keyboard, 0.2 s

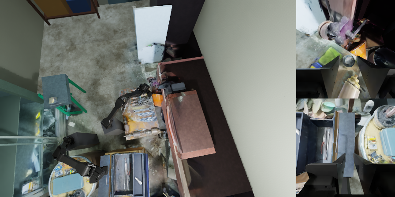R -415 1171 -274, 1 91 -41, -100 -2 -9, 20. L -5 1412 567, 44 77 46, 73 0 -69, 43. Camera 1458, 0 95 31, 100 0 0

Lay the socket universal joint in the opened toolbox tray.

R> x1 L> r1 x1
